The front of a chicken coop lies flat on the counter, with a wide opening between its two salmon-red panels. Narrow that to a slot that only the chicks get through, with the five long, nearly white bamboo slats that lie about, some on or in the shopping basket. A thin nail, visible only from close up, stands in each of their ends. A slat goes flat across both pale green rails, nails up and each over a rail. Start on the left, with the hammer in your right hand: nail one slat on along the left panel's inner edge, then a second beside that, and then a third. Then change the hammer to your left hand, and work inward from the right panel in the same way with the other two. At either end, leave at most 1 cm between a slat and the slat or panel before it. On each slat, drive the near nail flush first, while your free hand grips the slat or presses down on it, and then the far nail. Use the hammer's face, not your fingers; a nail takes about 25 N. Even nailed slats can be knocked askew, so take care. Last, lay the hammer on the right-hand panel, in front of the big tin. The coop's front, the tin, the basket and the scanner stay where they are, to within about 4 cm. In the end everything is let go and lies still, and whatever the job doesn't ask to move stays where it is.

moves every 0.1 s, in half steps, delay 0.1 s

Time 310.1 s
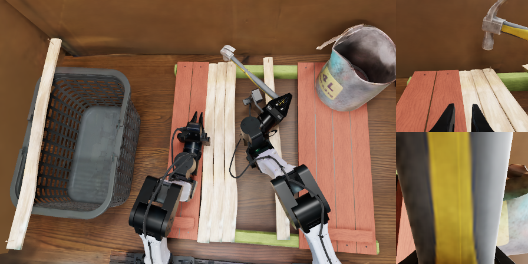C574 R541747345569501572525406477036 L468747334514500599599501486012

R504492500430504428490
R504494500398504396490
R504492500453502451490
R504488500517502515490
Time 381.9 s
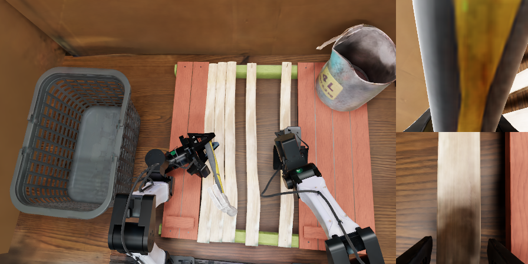C574 R537769305501588547600501496045 L482738309590500544523586455038

R498516498
R498508498
R498488498
R498470500
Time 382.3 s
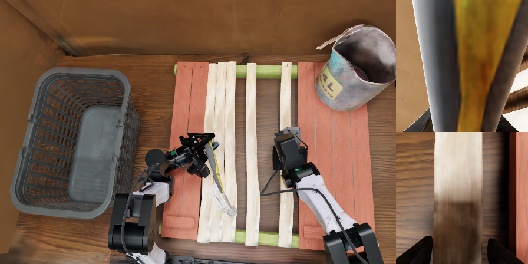C574 R537771304502589545600500496045 L482738309590500544523586455038

R498454502500498494500
R493434514505498490500
R487432523511498481500
R485438525514500473500
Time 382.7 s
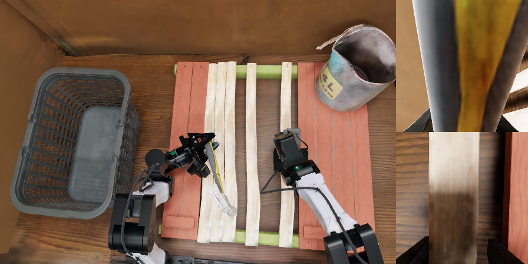C574 R538769302506592539600494497045 L482738309590500544523586455038

R481446521512498465500
R483454519510500461500
R487466519510502461515
R489472519510504459515
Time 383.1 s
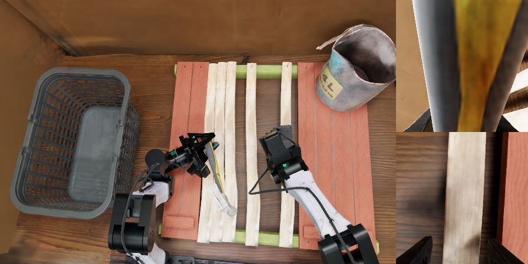C574 R535764303521589541597476501052 L482738309590500544523586455038

R495482516510506471526
R499490518511506483519
R513502513510504493509
R519512511510504497500
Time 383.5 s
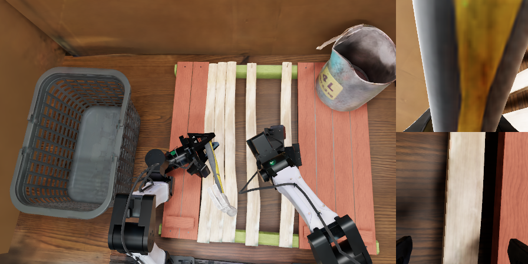C574 R535765304531585542594466500078 L482738309590500544523586455038

R536514500504502496500
R558512491500502494500
R560500494
R554488495
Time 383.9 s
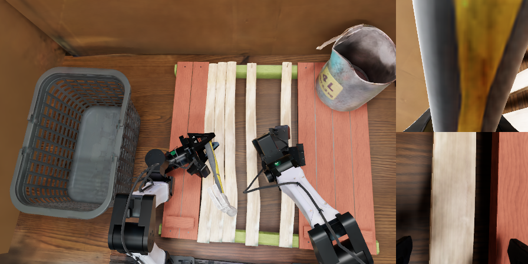C574 R542770304533585542594465498078 L482738309590500544523586455038

R544478497
R544476499
R538478500
R532478498
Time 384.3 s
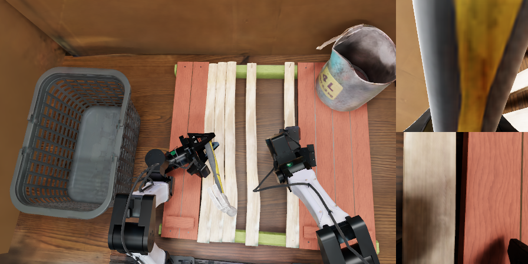C574 R549769304532585542594466498078 L482738309590500544523586455038

R520478499
R520478497504502496500
R522478497506502494500
R520476497506504494500
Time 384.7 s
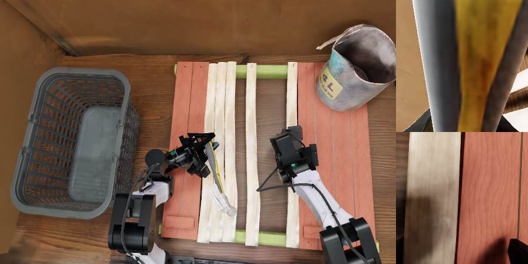C574 R548769304530586542594467500078 L482738309590500544523586455038

R510478497506504494500
R502476500506504494500
R498478500506504494500
R492478502506504494500
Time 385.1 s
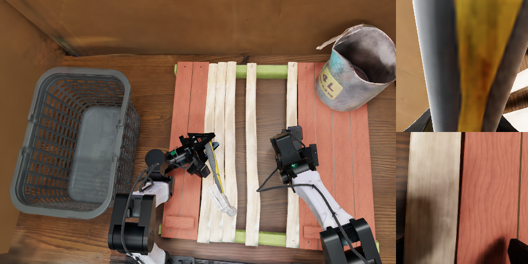C574 R548769304529586543595467500078 L482738309590500544523586455038

R488476505506504494500
R483476509508504496500
R477476513508502498500
R475478516508502500500
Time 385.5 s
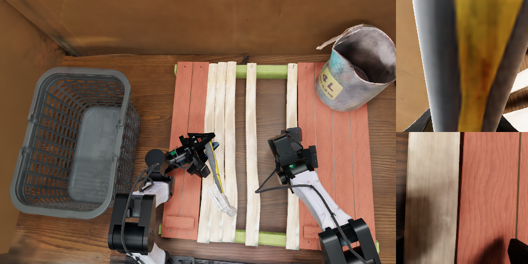C574 R548769302533585541593465499078 L482738309590500544523586455038

R475480516508502500500
R479484515506502502500
R481486513
R481488513
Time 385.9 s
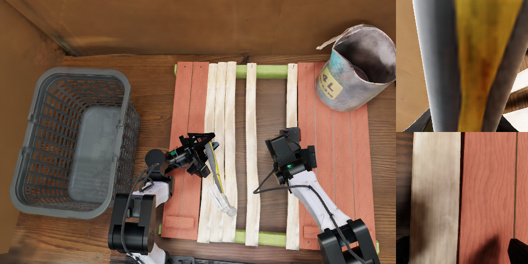C574 R547768303533585542593464498078 L482738309590500544523586455038

R483488513
R481488513
R485492511
R490498505
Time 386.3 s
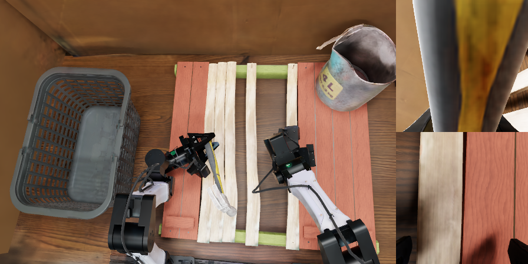C574 R546766304533584543594465498078 L482738309590500544523586455038

hold
hold
hold
hold
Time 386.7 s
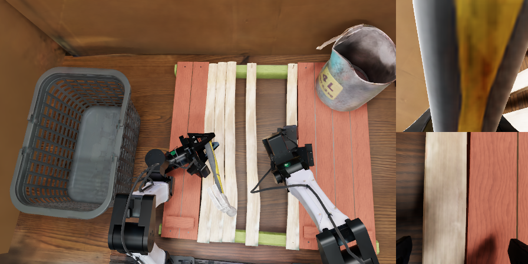C574 R545766304533584543594465497078 L482738309590500544523586455038

R498490500
R496480500
R493464510498500504483
R489454521496500508483
R488462543489504519474
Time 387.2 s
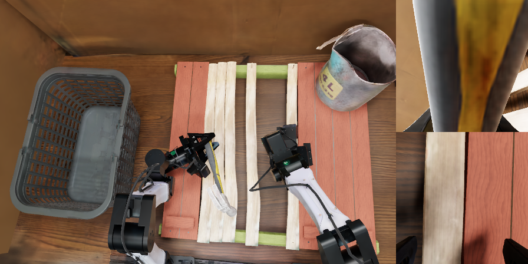C574 R544762305533585541593464499062 L482738309590500544523586455038

R493480556478506529482
R500502566470508536474
R502510570466508542482
R494510570467506544477 L508500496
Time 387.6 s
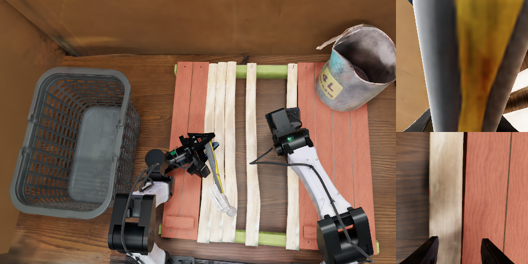C574 R545759315524593526597476497027 L482738309590500544523586455038

R490510571467504546485 L518500493
R488516561474504542493 L535502484504502502490
R489524551480502537500 L555504475506502504490
R490524529488500529500 L566508468508502506490
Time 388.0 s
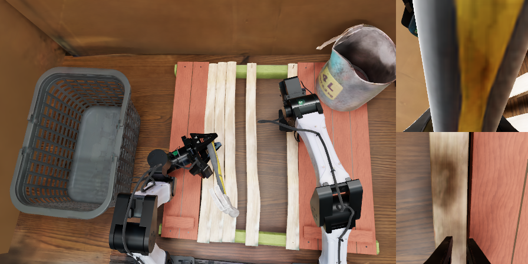C574 R544760326509599509599491494012 L487737307591499542521587456038

R491522517493498520500 L568514466510500507490
R496514504497498514500 L568514468510500507490
R500506500497498510500 L566514468510498507490
R504506498496498508500 L566514470510498507490
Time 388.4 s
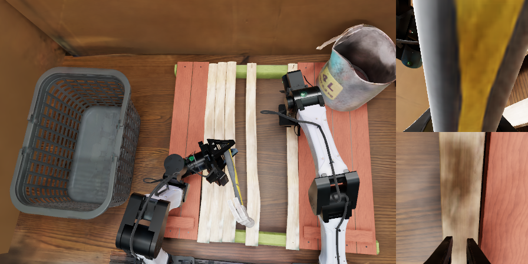C574 R543763328503600507600497495012 L500738302592500538517590459038

R504506500498498506500 L564516470510498507490
R506506500498500506500 L564518470510498507490
R506506498496500506500 L564520470511496509490
R506506498496500506500 L564524472511496509490
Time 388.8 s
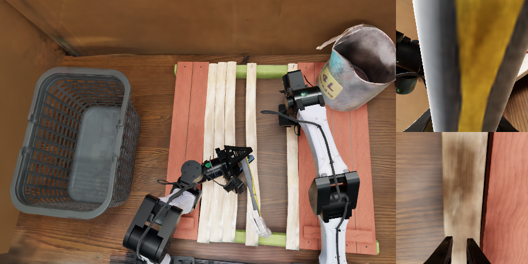C574 R543763328502600507600498495012 L513738296594500535514593465038

R504506500 L565526476511496509490
L563526480509496510490
L557526487506496508490
L548522493506496508490
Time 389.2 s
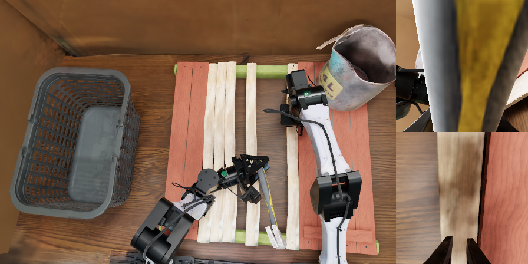C574 R543763328500600506600501495012 L524739289594501534510595470038

L538522498506496508490
L532520500506496506490
L530518500506498506490
L526518498504498506490
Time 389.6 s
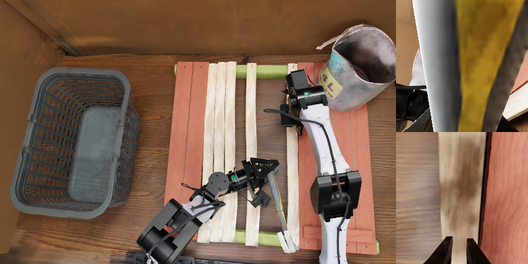C574 R543763328500600506600501495012 L529741288594502534508596473038

L524516499504498506490
L520516499
L520516499510500505490
L520516499519500509490
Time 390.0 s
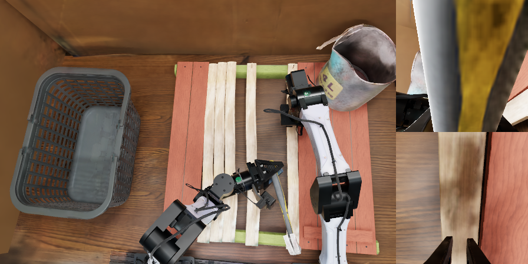C574 R543763328500600506600501495012 L531741287594502534507597476038

L520514499521500509490
L516512499521500509490
L512510501519500509490
L508510504512500507490
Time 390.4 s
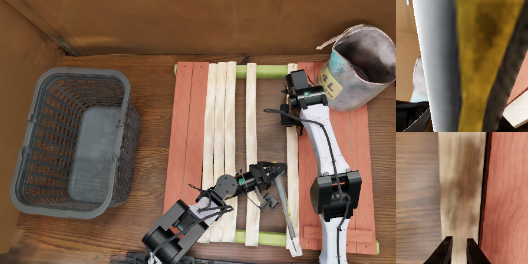C574 R543763328500600506600501495012 L533742287594503534503599486038

L508510504508500504490
L508508502
L508508502
L508508502
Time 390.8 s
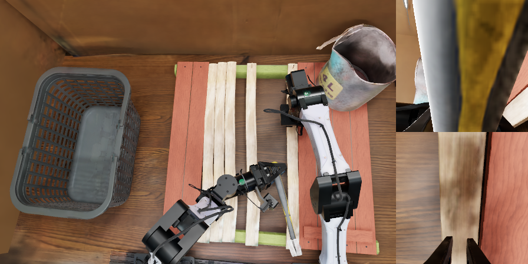C574 R543763328500600506600501495012 L533742287594503535501599488038

L506506502
L504502500
hold
hold
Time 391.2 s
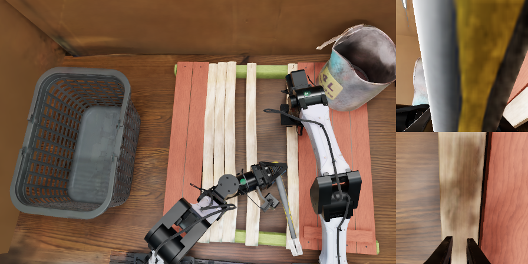C574 R543763328500600506600501495012 L534743287594503535501599489038

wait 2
R500510498
R500516498
R500522498
R500518500
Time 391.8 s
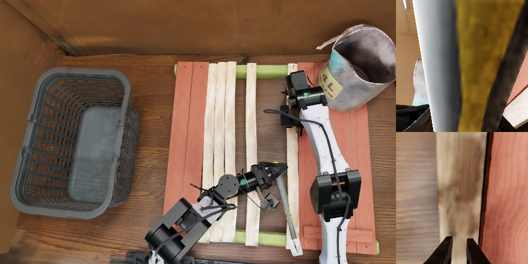C574 R543765327500600505600501495012 L534743287594503534501599489038

R500514500
R502514500
R504514502
R506514500
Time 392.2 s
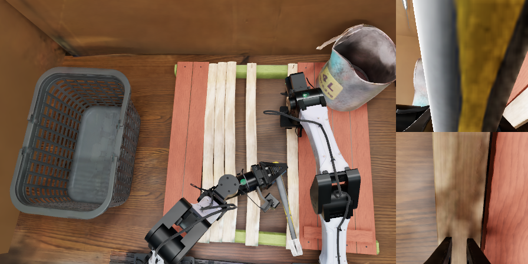C574 R543767327500600505600501495012 L534743287594503534501599489038

R506514500
R506514500
R506514500
R506514500
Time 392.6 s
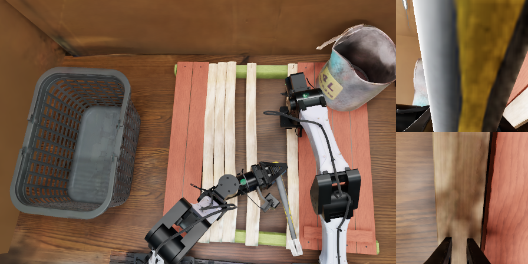C574 R543767327500600505600501495012 L534743287594503534501599489038

R506514500
R506514500
R506514500
R506514500
R506514500 L504500506488500499490
R506514500 L509500510478500495490
R506514500 L508500508478500495490
R506514500 L504502504451498483490
R506514500 L500506500422498475490
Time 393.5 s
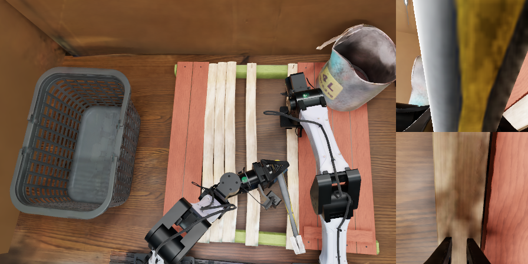C574 R543767327500600505600501495012 L535742288594503535504598480038

R506514500 L500508500476500495490
R506514500 L500506500543502519490
R506514500 L498506500603502540490
R506514500 L498508500635504554490
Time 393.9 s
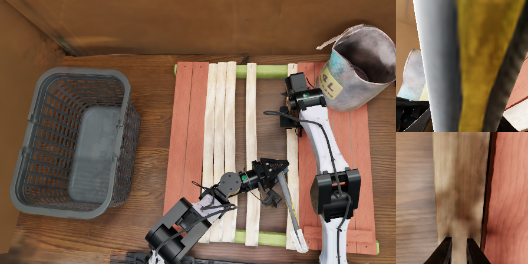C574 R543767327500600505600501495012 L535742288594503535503598482038

R506514500 L498508500560502525490
R506514500 L498508498478500493490
R506514500 L492518500423496479490
R506514500 L492518500382494463490
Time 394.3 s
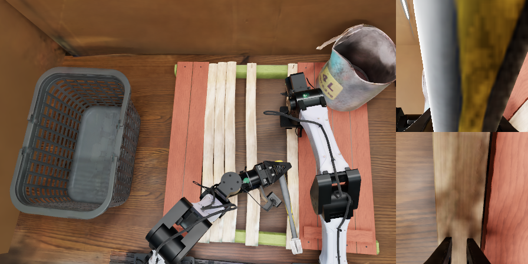C574 R543767327500600505600501495012 L536742288594502533500600494038

R506514500 L492512500445496485490
R506514500 L492512500523498513490
R506514500 L494512498592500539490
R506514500 L494514498629502552490
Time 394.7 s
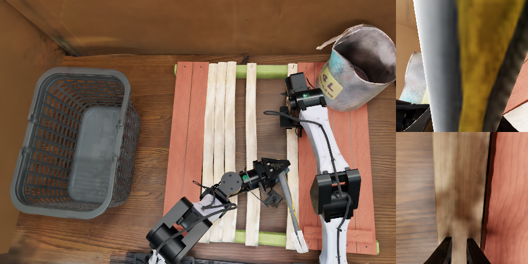C574 R543767327500600505600501495012 L536742288594502534503599484038

R506514500 L494514498556500527490
R506514500 L494514496474500496490
R506514500 L490520501423496479490
R506514500 L492520498380496463490
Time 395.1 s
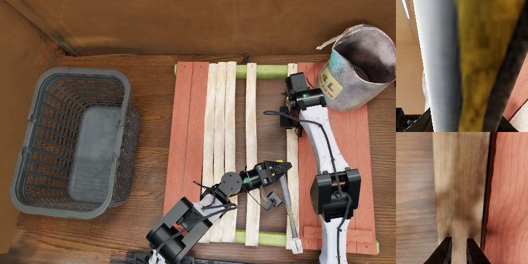C574 R543767327500600505600501495012 L536742288594502533500600494038

R506514500 L492520498443496485490
R506514500 L490520499521498513490
R506514500 L490520499591500541490
R506514500 L492520498627502555490
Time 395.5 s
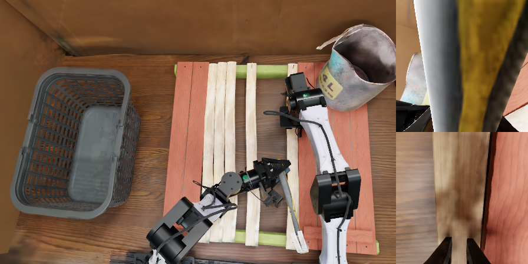C574 R543767327500600505600501495012 L536742288594502534504599484038

R506514500 L492520496556500527490
R506514500 L492520496474498496490
R506514500 L490524499420496477490
R506514500 L490522499380496463490
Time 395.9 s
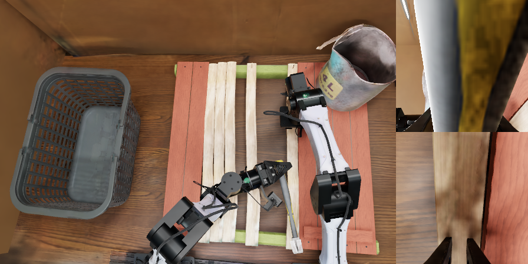C574 R543767327500600505600501495012 L536743288594502533500600494038

R506514500 L490516499443498485490
R506514500 L490514499523498513490
R506514500 L490514497592500539490
R506514500 L490514499629502552490
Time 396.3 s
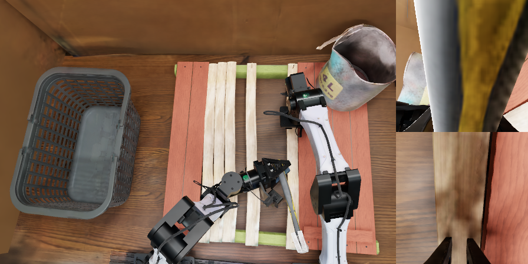C574 R543767327500600505600501495012 L536743288594502534503599484038

R506514500 L490516497556500527490
R506514500 L490516497474498496490
R506514500 L488520499421496479490
R506514500 L488520499380494463490
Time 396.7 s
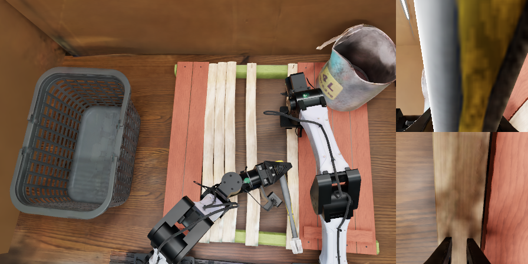C574 R543767327500600505600501495012 L537742288594502533500600494038

R506514500 L490520499443496485490
R506514500 L490520499521498515490
R506514500 L490522499591500541490
R506514500 L490522497627502555490
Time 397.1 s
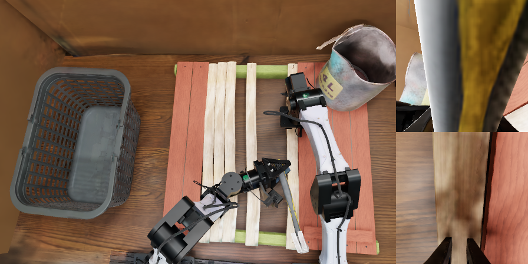C574 R543767327500600505600501495012 L537742288594502534504599484038

R506514500 L490522497556500527490
R506514500 L490522497474498496490
R506514500 L488526499419496479490
R506514500 L488524499378496463490
